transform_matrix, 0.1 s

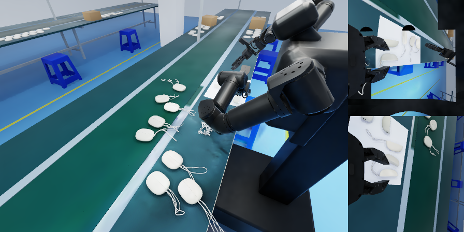R 290 -620 113, 53 7 -85, 14 -99 0, 63. L 168 -273 103, 3 -72 -70, -100 -4 0, 64. Camera 154 727 696, 34 -66 -67, -89 -46 0
right matrix: 0.838 0.141 0.526 0.290 0.122 -0.990 0.071 -0.620 0.531 0.005 -0.847 0.113; gripper: 0.063
left matrix: 0.026 -0.999 0.025 0.168 -0.698 -0.036 -0.715 -0.273 0.716 0.001 -0.698 0.103; gripper: 0.064

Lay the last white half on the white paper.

done
